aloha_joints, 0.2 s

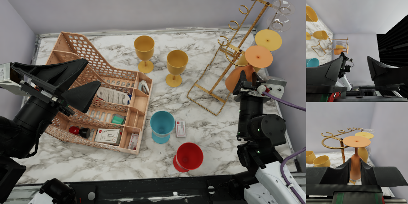R joints 12 44 20 38 24 -10, 317 -313 283, 95 -22 20, -24 -97 7, 26. L joints -32 44 59 -11 -1 -90, 238 123 446, 86 -51 6, -5 2 100, 87. Camera 17 -9 797, 40 -1 -92, -5 -100 -1
[-0.566, 0.775, 1.033, -0.198, -0.020, -1.570, 0.99, 0.207, 0.774, 0.346, 0.671, 0.421, -0.178, 0.30]

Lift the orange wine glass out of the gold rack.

[-0.566, 0.775, 1.033, -0.198, -0.020, -1.570, 1.00, 0.196, 0.816, 0.415, 0.687, 0.427, -0.182, 0.30]
